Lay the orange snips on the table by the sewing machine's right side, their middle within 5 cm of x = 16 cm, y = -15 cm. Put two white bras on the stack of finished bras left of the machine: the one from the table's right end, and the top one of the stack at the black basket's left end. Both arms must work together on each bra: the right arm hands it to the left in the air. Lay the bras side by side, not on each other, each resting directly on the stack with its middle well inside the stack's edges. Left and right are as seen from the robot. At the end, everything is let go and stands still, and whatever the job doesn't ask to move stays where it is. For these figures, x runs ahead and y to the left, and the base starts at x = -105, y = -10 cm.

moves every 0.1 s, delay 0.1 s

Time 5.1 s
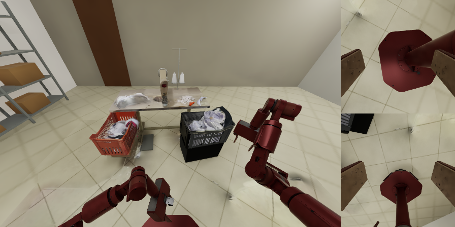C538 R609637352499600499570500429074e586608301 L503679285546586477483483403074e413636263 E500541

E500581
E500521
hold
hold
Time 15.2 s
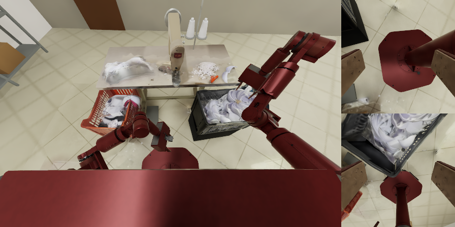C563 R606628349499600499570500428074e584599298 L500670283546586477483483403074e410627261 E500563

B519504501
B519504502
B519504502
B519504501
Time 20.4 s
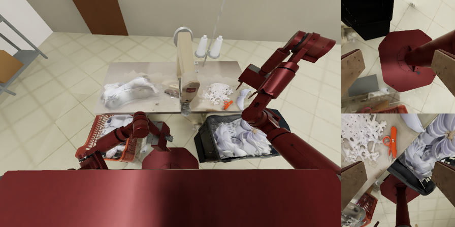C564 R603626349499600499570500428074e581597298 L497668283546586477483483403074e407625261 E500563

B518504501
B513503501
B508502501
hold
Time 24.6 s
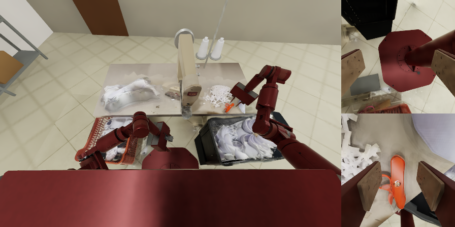C563 R617668358500600499564499423039e602610291 L502670284546586477483483403074e412627262 E500563

R502502500
R501504500
R501503501
R501502501
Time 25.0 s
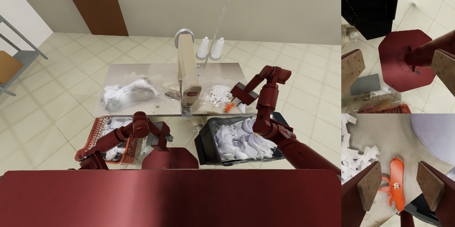C563 R617668358500600499564499424039e602610291 L502670284546586477483483403074e412627262 E500563

R501503500
R500504500
R500504500
R500503500
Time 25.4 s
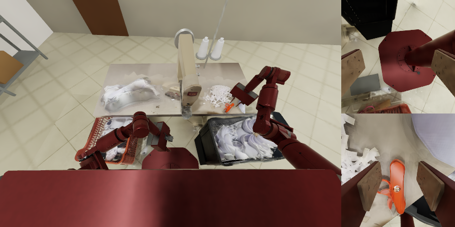C563 R618669359500600499564500424039e602610291 L502670284546586477483483403074e412627262 E500563

R500503500
R500503500
R500503500
R500504500
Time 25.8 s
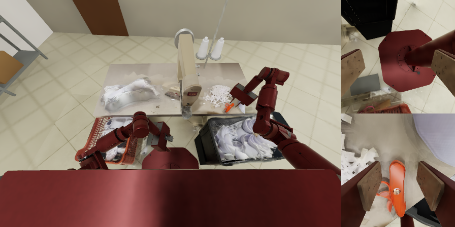C563 R618671359500600499565500424039e602611290 L502670284546586477483483403074e412627262 E500563

R500504500
R501503500
R500503500
R500503500
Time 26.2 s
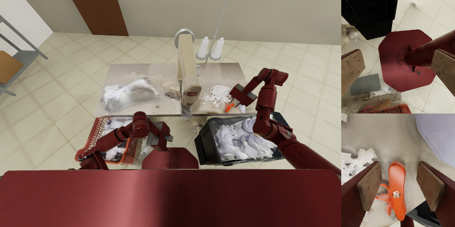C563 R618672359500600499565500424038e602611290 L502670284546586477483483403074e412627262 E500563

R500504500
R500504500
R500503500
R500503500
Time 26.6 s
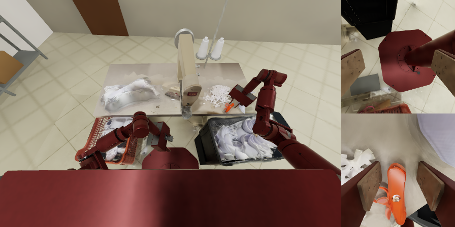C563 R618674358500600499565500424038e602611290 L502670284546586477483483403074e412627262 E500563

R500503500
R500504500
R500500500
R500500500
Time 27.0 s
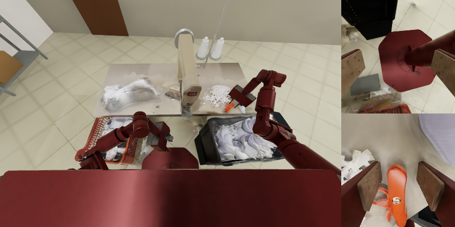C563 R618674359500600499564500423038e602611290 L502670284546586477483483403074e412627262 E500563

R500501500
R500499500
R500499499
hold
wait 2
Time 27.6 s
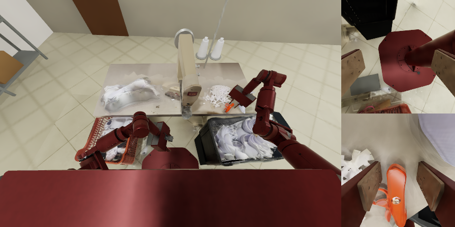C563 R618674358500600500564500423038e602611290 L502670284546586477483483403074e412627262 E500563

hold
R500499500500500500462
R500498500500500500462
R500499500500500500480
R500500500500500500480
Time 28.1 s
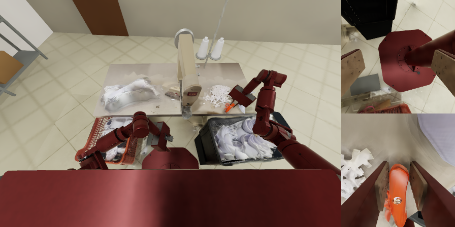C563 R618674358500600499564500423021e602612289 L502670284546586477483483403074e412627262 E500563

R500500500500500500480
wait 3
R503490495
R507480490
R494479498500506500490
R479480506500512500490
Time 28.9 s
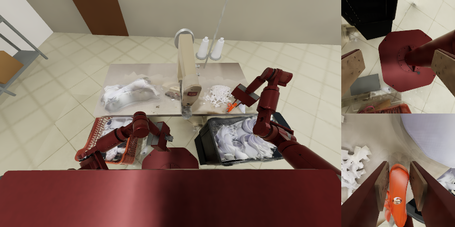C563 R619669356500600499563499422021e602612289 L502670284546586477483483403074e412627262 E500563

R477483507500512500490
R482486506500512500490
R490492503500507500490
R497498501
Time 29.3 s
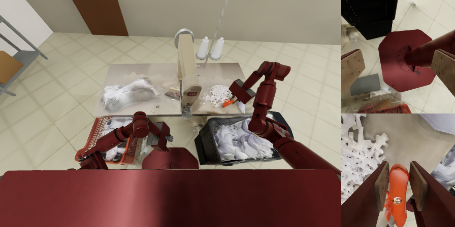C563 R610662359500600499548500413021e597609292 L502670284546586477483483403074e412627262 E500563

hold
hold
R496502500e498501499
R484505498500504500490e492503497
R469509496499508499490e484506494
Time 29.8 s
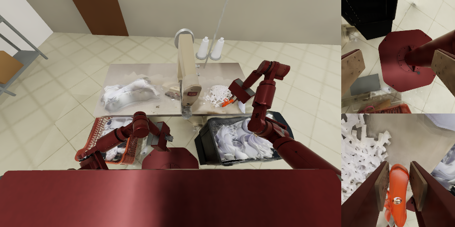C563 R608662359500600499546500411021e595610292 L502670284546586477483483403074e412627262 E500563

R456512493499510499490e477508491
R448512491500511500490e473509487
R444512489500512500490e472509486
R445510488500512500490e474508485
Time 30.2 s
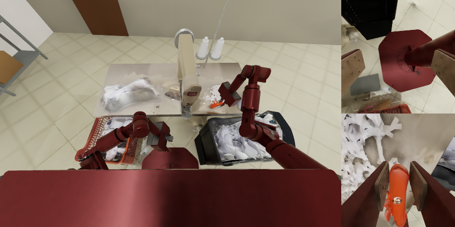C563 R589667355501600498530498405021e586613287 L502670284546586477483483403074e412627262 E500563

R451508488501510501490e477506486
R461506489501507501490e481505488
R476503493500504500490e489502493
R491501498e496500498
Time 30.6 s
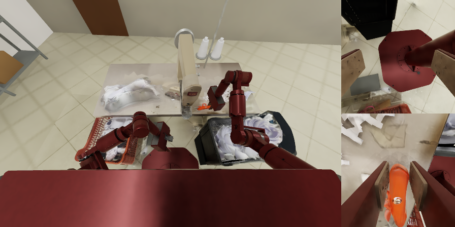C563 R570670350500600499517499401021e577615282 L502670284546586477483483403074e412627262 E500563

hold
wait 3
R500501500
R500503500
R500504500
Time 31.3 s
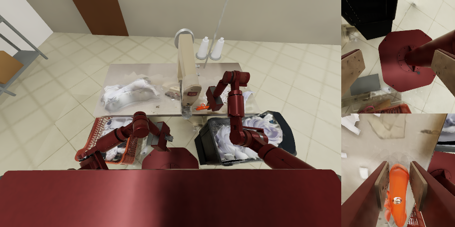C563 R569670350500600499516499401021e576615282 L502670284546586477483483403074e412627262 E500563

R500504501
R499504501
R499503500
R500503500e507503500
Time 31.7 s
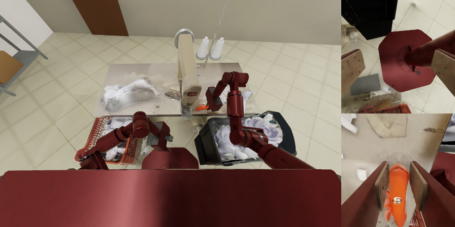C563 R569672350500600499516499401021e576615282 L502670284546586477483483403074e412627262 E500563

R500503500e508503500
R501503500
R500504500
R500503500
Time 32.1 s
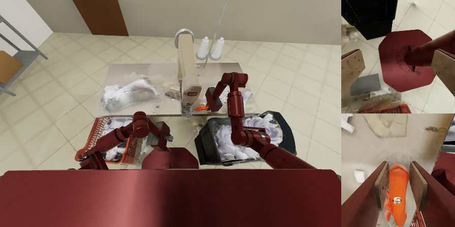C563 R569673350500600499516499401021e578616282 L502670284546586477483483403074e412627262 E500563

hold
hold
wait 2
R500500500500500501540
R500500500500500501540
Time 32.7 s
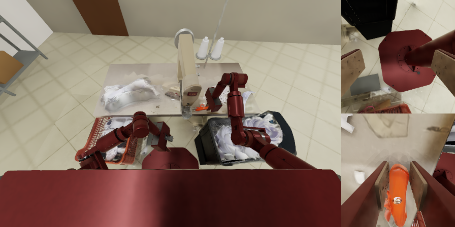C563 R569673350500600499516499401029e578616282 L502670284546586477483483403074e412627262 E500563

R500500500500500500528
R500500500500500500505
hold
hold
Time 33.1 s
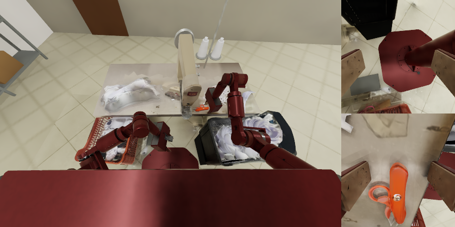C563 R569673350499600499516499401065e578616282 L502670284546586477483483403074e412627262 E500563

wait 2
R500485500
R500470500
R518468495504494499500
R535470490508488497500
R541473487508487497500
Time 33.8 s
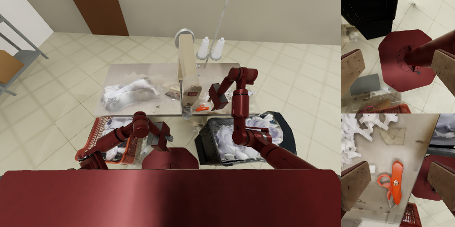C563 R574661349500600504523504403065e581617281 L502670284546586477483483403074e412627262 E500563

R541473487508486497500
R543472488509487497500
R542472488509487497500
R542471488508487497500
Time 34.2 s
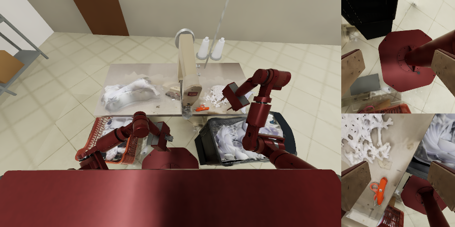C563 R592649344502598518544515411065e594622276 L502670284546586477483483403074e412627262 E500563

R542471488508487497500
R536476490509487497500
R529480491509487497500
R515490495504493498500
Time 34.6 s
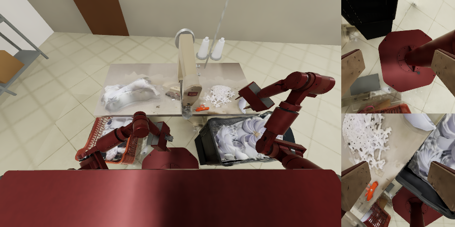C563 R608637340501595531562524425065e608623273 L502670284546586477483483403074e412627262 E500563

R505499499
hold
hold
hold
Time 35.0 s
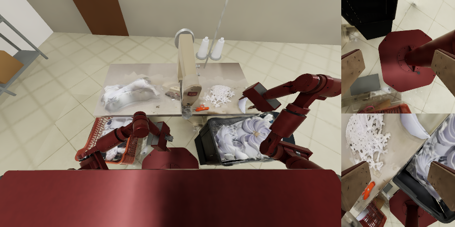C563 R611636339501594533565524428065e612624271 L502670284546586477483483403074e412627262 E500563

R501502502501499500500e501501498
R505508506502495500500e506502493
R511515511503491499500e512504488
R516521515504488498500e516504483
R519525516505487498500e519504479
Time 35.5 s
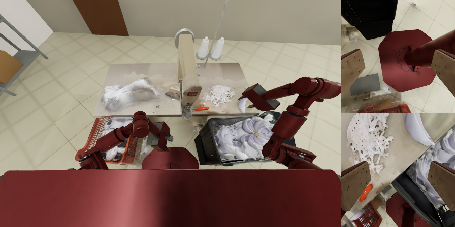C563 R614640343499593537573526436065e615625267 L502670284546586477483483403074e412627262 E500563

R522528516506487498500e521504476
R525528515507488498500e522503474
R527525512508490498500e521501474
R527522509508492498500e519500475
